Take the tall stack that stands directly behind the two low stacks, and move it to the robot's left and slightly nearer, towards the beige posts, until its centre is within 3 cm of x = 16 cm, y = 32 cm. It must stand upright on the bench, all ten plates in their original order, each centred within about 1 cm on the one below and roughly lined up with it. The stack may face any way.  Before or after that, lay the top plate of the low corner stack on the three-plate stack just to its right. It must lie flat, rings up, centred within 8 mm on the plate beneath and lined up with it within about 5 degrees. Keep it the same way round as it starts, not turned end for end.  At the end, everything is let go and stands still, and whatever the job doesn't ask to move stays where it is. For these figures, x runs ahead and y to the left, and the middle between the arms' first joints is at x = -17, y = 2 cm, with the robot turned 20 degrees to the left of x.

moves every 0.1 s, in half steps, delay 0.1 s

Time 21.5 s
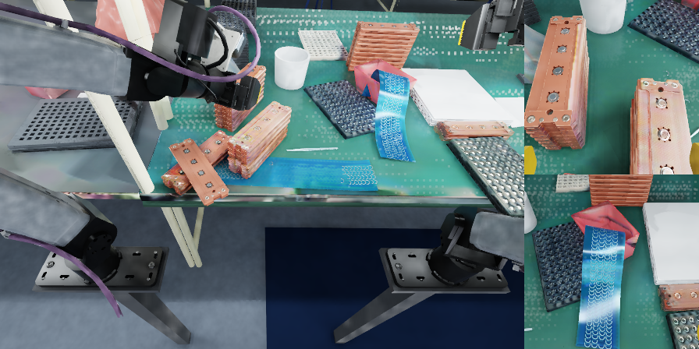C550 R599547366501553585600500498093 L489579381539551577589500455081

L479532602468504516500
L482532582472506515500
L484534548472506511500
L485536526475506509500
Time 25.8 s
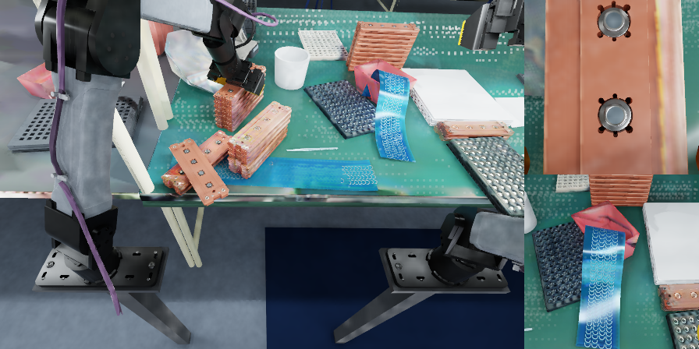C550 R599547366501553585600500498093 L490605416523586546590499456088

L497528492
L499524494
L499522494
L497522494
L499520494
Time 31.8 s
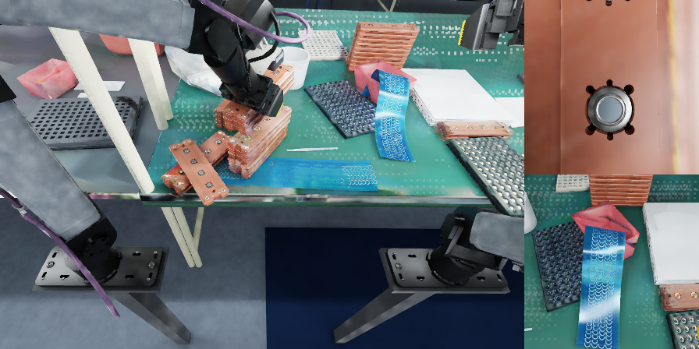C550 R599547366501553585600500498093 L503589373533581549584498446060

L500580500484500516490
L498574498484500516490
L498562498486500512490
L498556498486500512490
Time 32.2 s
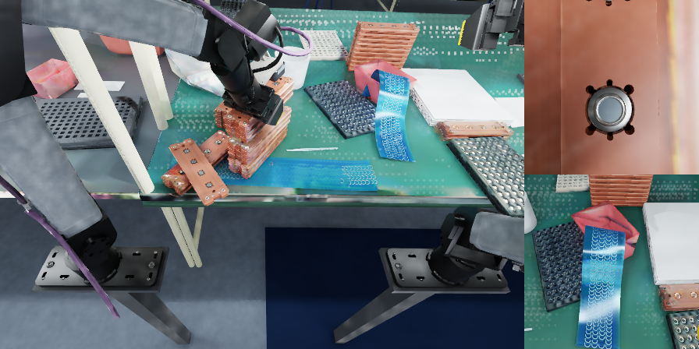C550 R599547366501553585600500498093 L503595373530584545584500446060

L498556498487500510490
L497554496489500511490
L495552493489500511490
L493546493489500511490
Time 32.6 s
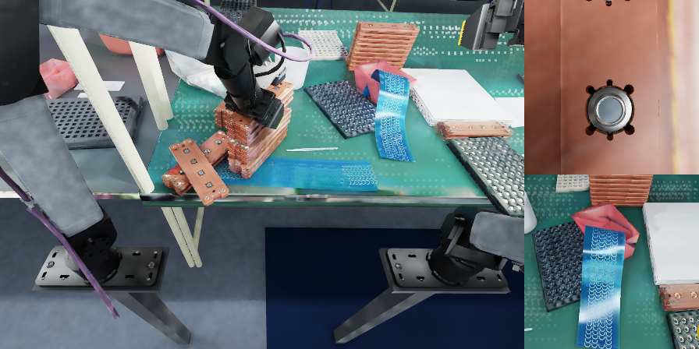C550 R599547366501553585600500498093 L504598374528585544584500446060

L493546493489500511490
L493544493489500511529
L493544493489500509529
L493542493489500509525
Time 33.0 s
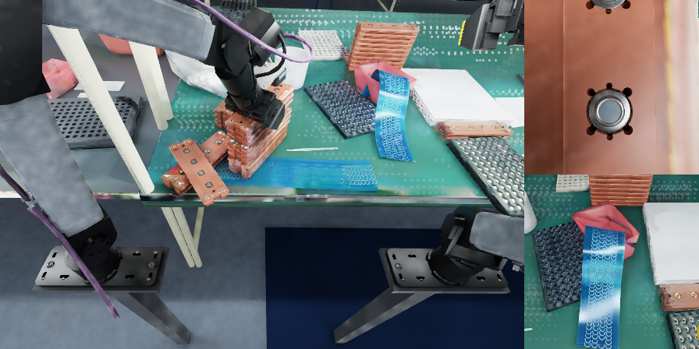C550 R599547366501553585600500498093 L505597375530584546584500446075

L477568473480500518500
L468578464475502521500
L468576466475500521500
L465560461477500521500
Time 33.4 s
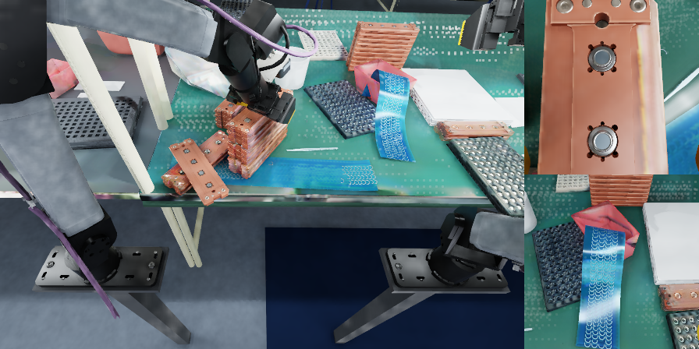C550 R599547366501553585600500498093 L507596377532582548584499446088

L465538461477500519500
L470502466482500516500
L475474471486500512500
L482436480491502507500
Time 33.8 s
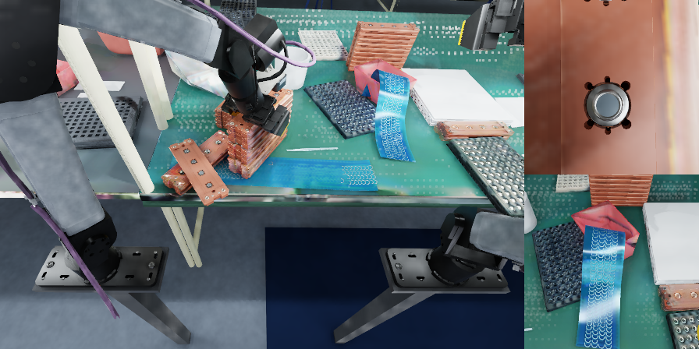C550 R599547366501553585600500498093 L503601373525588541584501446088

L488406486
L489388493500502500500
L484380496502502496500
L466388514507502493495
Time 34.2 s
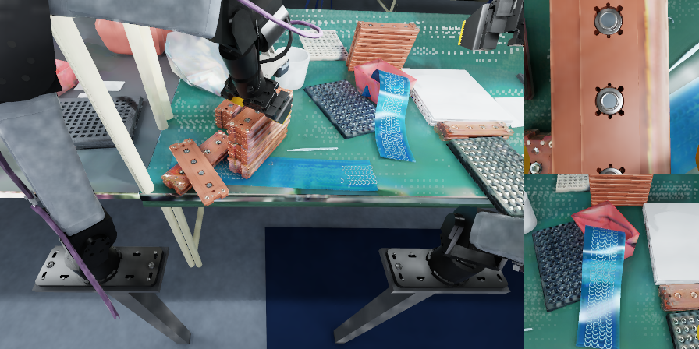C550 R599547366501553585600500498093 L504591374524589540584502446088

L452398530509502491495
L432426544511498491493
L425446549511498491500
L430458544511500489500
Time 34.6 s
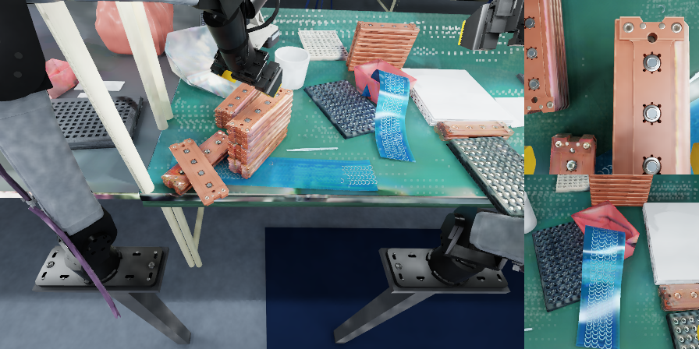C550 R599547366501553585600500498093 L497581381524586545586503450081

L454464529509504489500
L463472524509504489500
L469478518509504489500
L466482518507504489500
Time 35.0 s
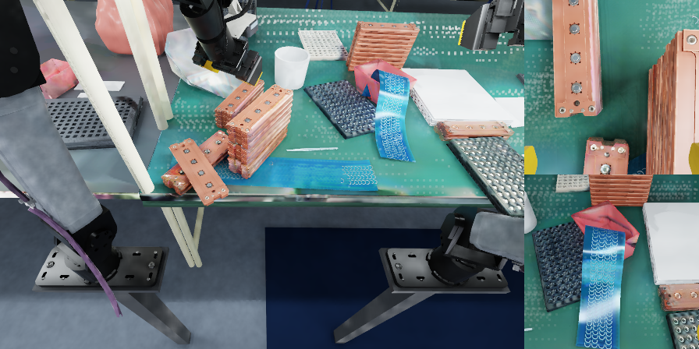C550 R599547366501553585600500498093 L488580388523585548588503453080

L468478518509502489500
L476472515509504489500
L489470509509506491500
L490472503507504491500
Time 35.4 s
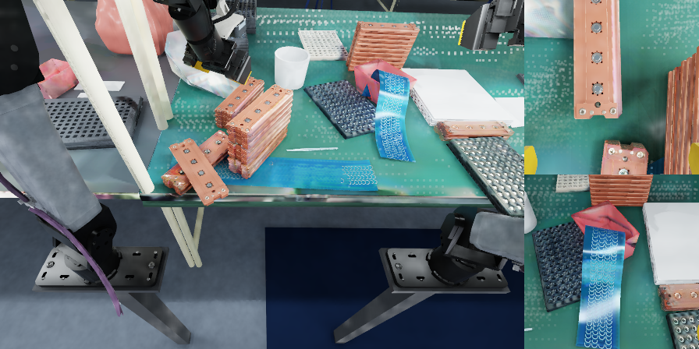C550 R599547366501553585600500498093 L482582391522584549589502455080

L490476501507504493500
L486478502505502493500
L484482502505502493500
L482482502505502493500
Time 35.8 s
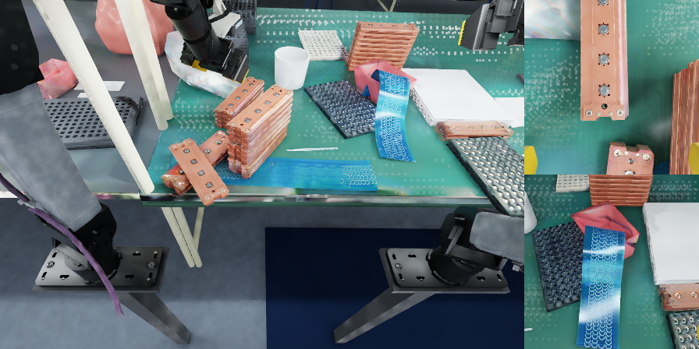C550 R599547366501553585600500498093 L480582393522584550590502456080

L486484500505502493500
L492480497505504493500
L499476496505504493500
L499474496505506493500
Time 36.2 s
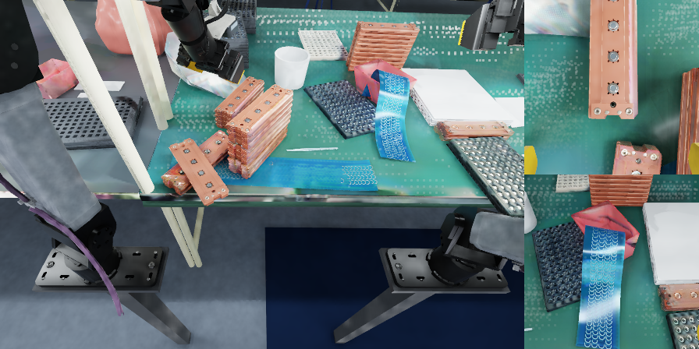C550 R599547366501553585600500498093 L478583393521584550591502458080

L499474496505506493500
L499474496505506493500
L499476496505504493500
L500482496505504495500
L502492496
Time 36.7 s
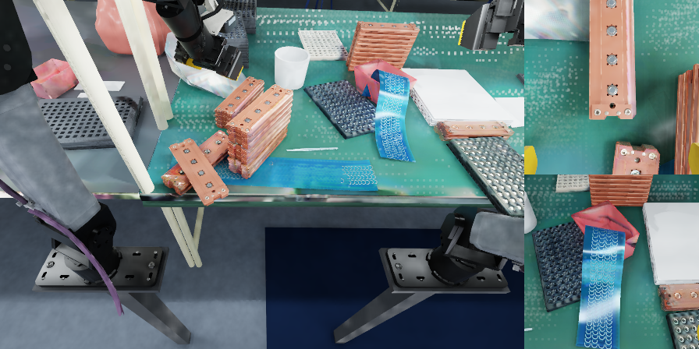C550 R599547366501553585600500498093 L478580393524583551590501456080

hold
L500506500
hold
hold
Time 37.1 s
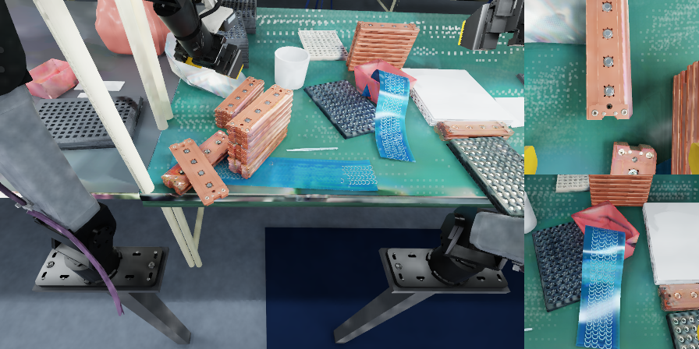C550 R599547366501553585600500498093 L478579393526582551589500455080

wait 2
L500512498491490505500
L501522494485484508500
L510540497472478515508
L520556502461476521508
L527570509455480525506
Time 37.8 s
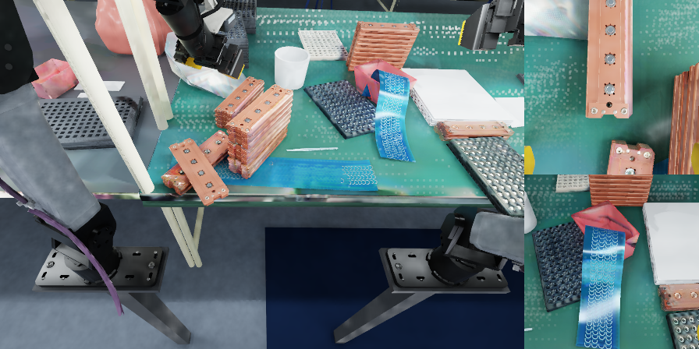C550 R599547366501553585600500498093 L479581394523585548591498460085

L521580507450486528500
L505578507448492528500
L497574508450498528500
L490574503450504526500
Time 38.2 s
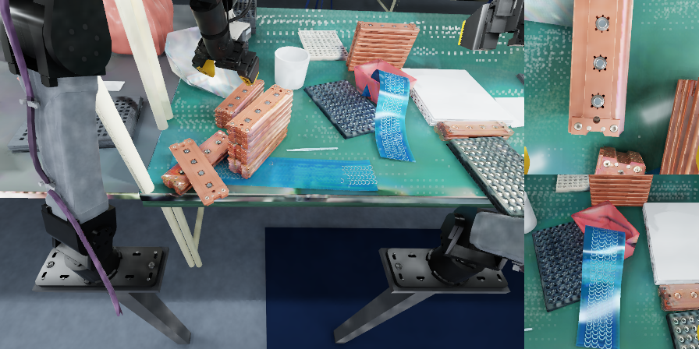C550 R599547366501553585600500498093 L485590400515593532593498464088

L489576495450510526500
L484578498455512525500
L482578502459514521500
L485574506470512516500
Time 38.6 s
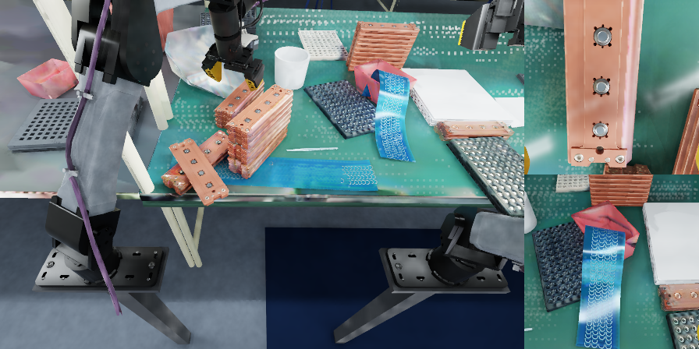C550 R599547366501553585600500498093 L487598407508598519592500460088

L491570509478510511500
L495566505489506505500
L501562508498504502500
L503564504500502500500
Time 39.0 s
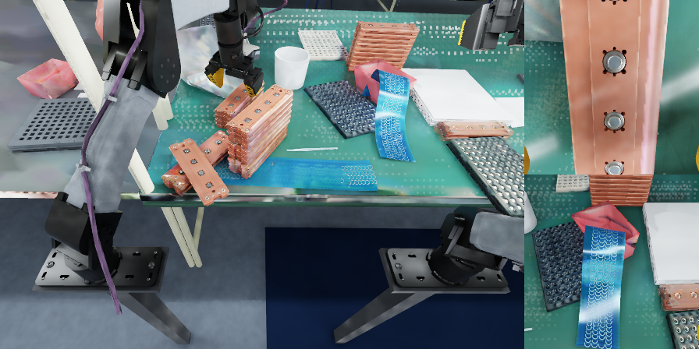C550 R599547366501553585600500498093 L486607411506599514590501457088

L507552511506502497500
L508538515513502494500
L508526515515500492500
L510512519517500490500
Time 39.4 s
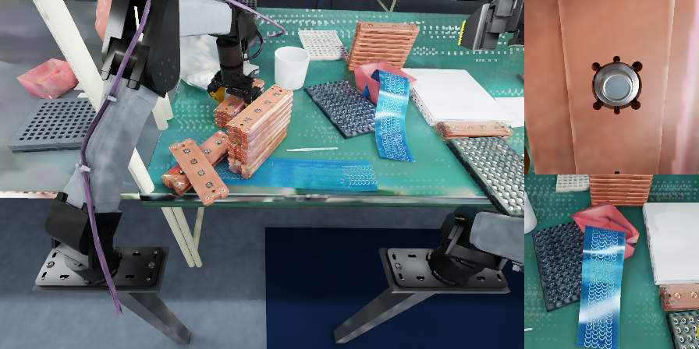C550 R599547366501553585600500498093 L486619411506599514590501456088

L513504524519500490500
L510496519515500492500
L506500513513500496500
L505498507509500495500
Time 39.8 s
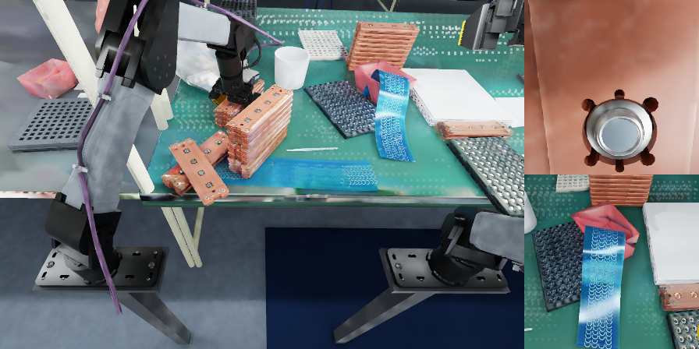C550 R599547366501553585600500498093 L487624413509597520590501456088

L503500504506500497500
L504496502506500497500
L500496498504500499500
L497500492500500500500
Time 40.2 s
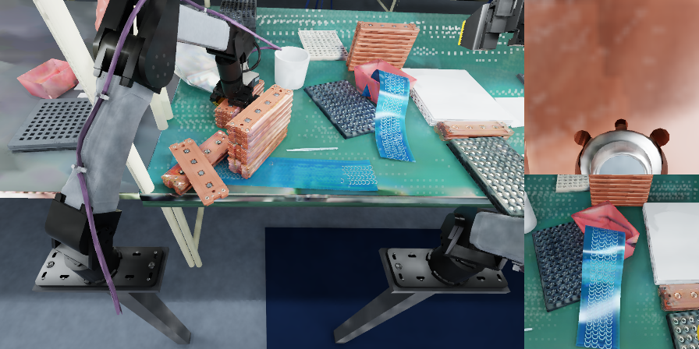C550 R599547366501553585600500498093 L488625414511597524590500456088

L496504487
L496504487
L496504487496500503500
L496504487494500503500
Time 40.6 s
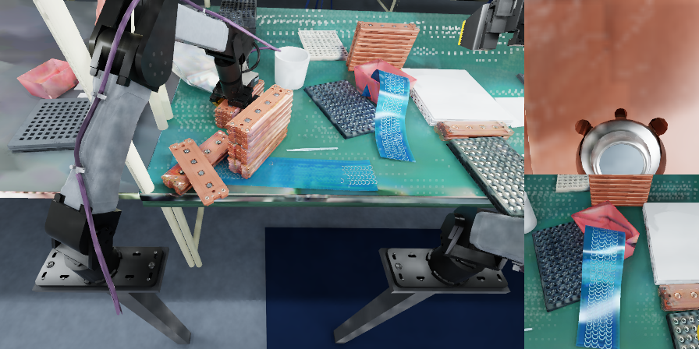C550 R599547366501553585600500498093 L488625414512596525590500456088

L496504487494500503500
L496504487494500503500
L496504487494500503500
L496504487494500503500
L495504489494500503500
L497502492
L497502492
L497502492
L499502496
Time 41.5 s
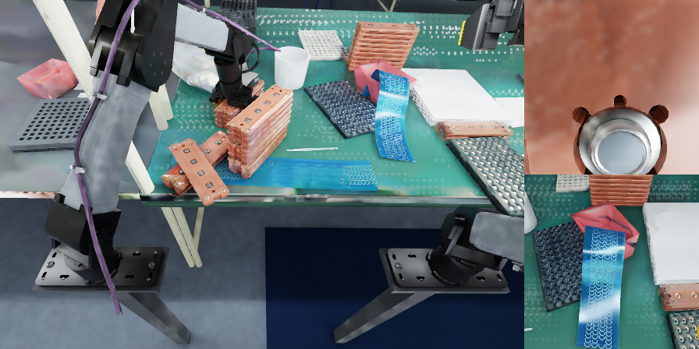C550 R599547366501553585600500498093 L487625413511596524590500456088

hold
hold
hold
L501502504
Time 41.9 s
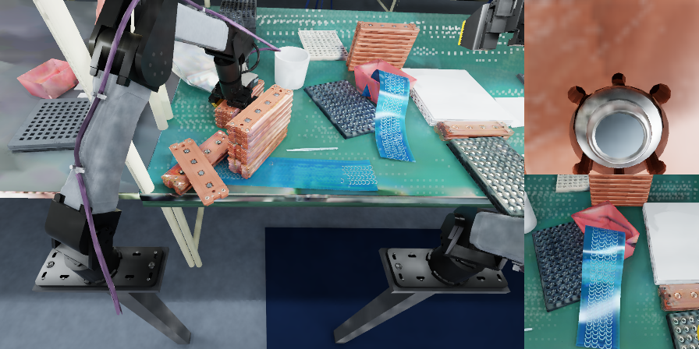C550 R599547366501553585600500498093 L487626412511597522590500456088

L503502504
L503502504
L503502506
L501502504
L501502504
L502504502
L500504500
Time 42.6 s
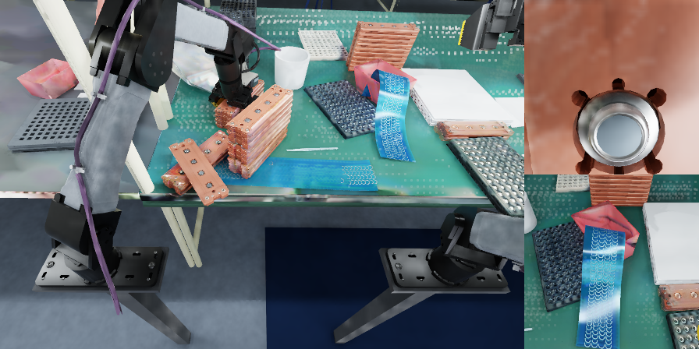C550 R599547366501553585600500498093 L487625412511597523590500456088

L500504500500500500460
L500506500500500500460
L500506500500500500460
L500506498500500500460
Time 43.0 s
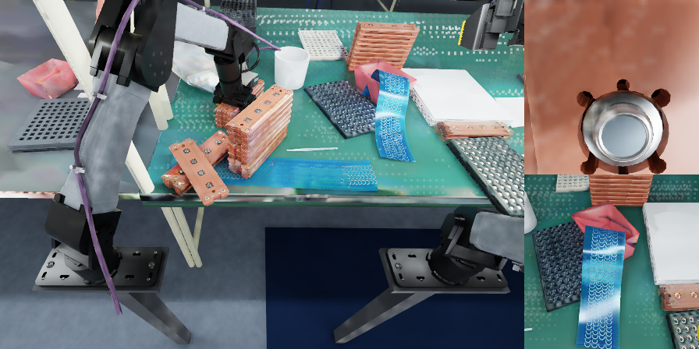C550 R599547366501553585600500498093 L487625412511597523590500456060

L500504498500500500460
L500506498500500500460
L502494500
L502484502502500500490
L503458506506500497490
L507432511511500495490
L508400517515500494490
L511368524519500492490
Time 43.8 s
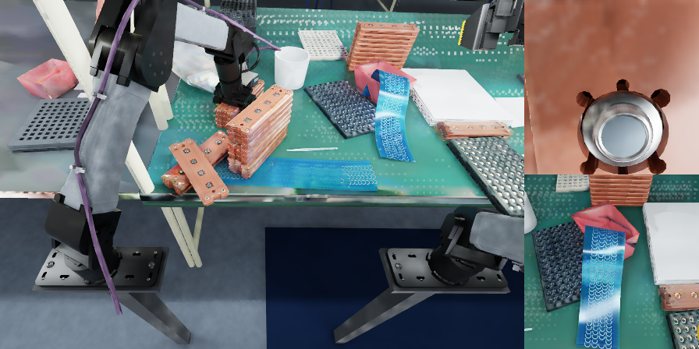C550 R599547366501553585600500498093 L487625412511597523590500456060

L512336530524498489490
L517312538532498486490
L517292540536494482490
L514280534539492481490
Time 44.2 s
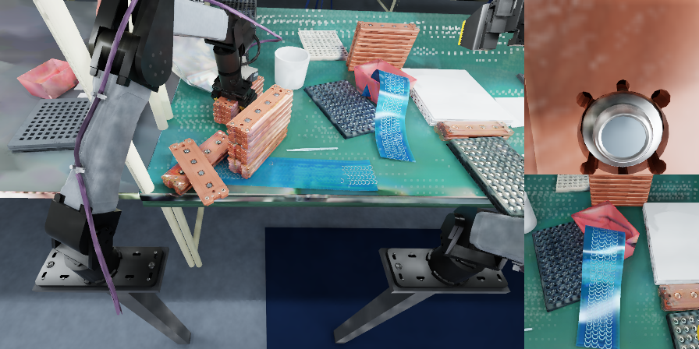C550 R599547366501553585600500498093 L486619411509598519590500456060

L508268519537486480490
L501256506537484480490
L497246496537478480490
L492240485537474478490
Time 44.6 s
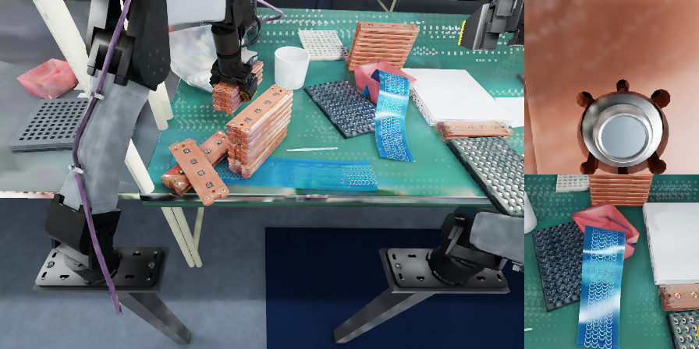C550 R599547366501553585600500498093 L486607411509598520592499461060

L487248476537466478490
L482258466535458478490
L474282463533446478490
L470300464533438478490
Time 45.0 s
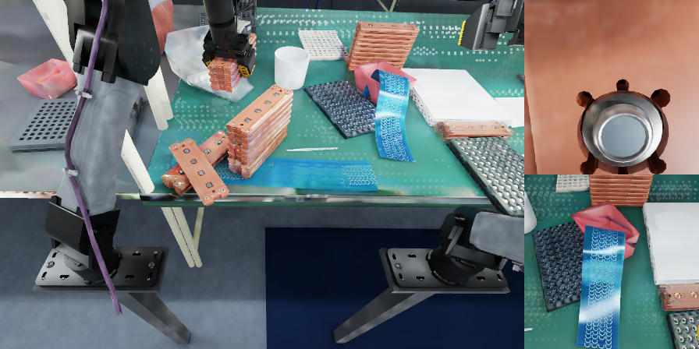C550 R599547366501553585600500498093 L484589407510597523597496477060

L469328470533432480490
L470346478533428480490
L471366488534424482490
L468380494534420484490
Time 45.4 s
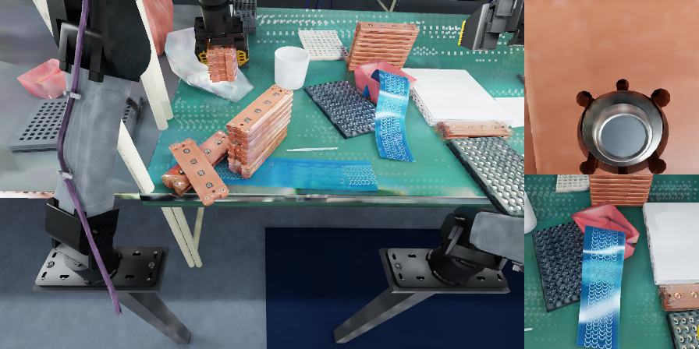C550 R599547366501553585600500498093 L481581402505597524599493508060

L466394498534418486490
L464406500532416486490
L461420503532416488490
L457432505531416492490
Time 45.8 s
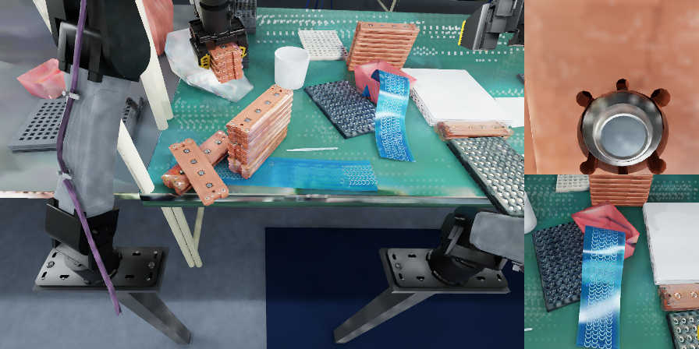C550 R599547366501553585600500498093 L478581402497597524589492544060

L458448513531420494490
L459462519533424496490
L464482528533432496490
L468496532532438498490
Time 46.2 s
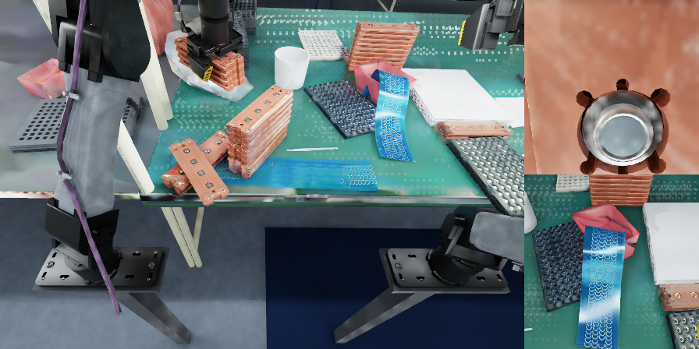C550 R599547366501553585600500498093 L475588400489598519568494573060

L475502537534446498490
L477506539534452500490
L479508540534456502490
L481508540534460504490
